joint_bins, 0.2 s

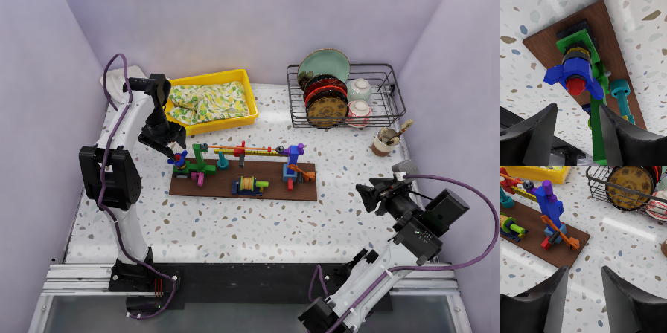R joints -50 31 43 -53 -71 -41, 194 -294 245, 88 42 -22, 44 -90 1, 36. L joints -7 114 106 -83 0 -68, 353 229 142, -3 -1 -100, 88 -48 -2, 47. Camera -159 8 966, 49 -1 -87, 0 -100 1

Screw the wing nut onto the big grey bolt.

128 128 128 128 128 128 109 129 128 128 128 127 121 141
